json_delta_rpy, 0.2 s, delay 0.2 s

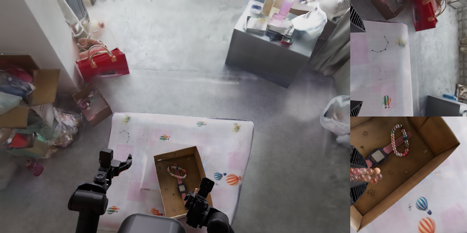R 300 -140 172, 43 -2 -90, -33 -93 -14, 20. L 469 227 204, 80 -12 -58, -14 -99 2, 94. Camera 78 -49 1401, 45 2 -89, 8 -100 1

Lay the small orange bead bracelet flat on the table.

{"right": {"position": {"x": 0.8, "y": -0.9, "z": 0.4}, "rotation": {"roll": 0.0, "pitch": 0.1, "yaw": 0.0}, "grip": 0.00}}
